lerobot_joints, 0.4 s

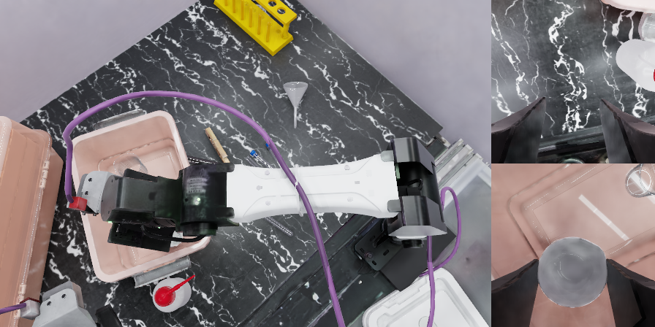R joints 49 114 101 -39 4 7, 333 70 151, 45 41 -80, 66 -75 -1, 66. L joints -16 58 51 -53 -1 -1, 217 247 151, 49 -11 -87, -24 -97 -1, 57. Camera 152 6 776, 23 -20 -95, -66 -76 1
{"right_j1.pos": 49.0, "right_j2.pos": 113.9, "right_j3.pos": 100.6, "right_j4.pos": -39.2, "right_j5.pos": 4.0, "right_j6.pos": 7.1, "right_grip.pos": 72, "left_j1.pos": -15.7, "left_j2.pos": 58.4, "left_j3.pos": 51.5, "left_j4.pos": -53.1, "left_j5.pos": -1.4, "left_j6.pos": -1.4, "left_grip.pos": 62}

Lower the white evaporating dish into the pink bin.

{"right_j1.pos": 47.2, "right_j2.pos": 120.0, "right_j3.pos": 98.1, "right_j4.pos": -24.0, "right_j5.pos": 4.1, "right_j6.pos": 5.4, "right_grip.pos": 60, "left_j1.pos": -14.2, "left_j2.pos": 57.2, "left_j3.pos": 45.6, "left_j4.pos": -44.1, "left_j5.pos": 0.3, "left_j6.pos": 0.3, "left_grip.pos": 63}
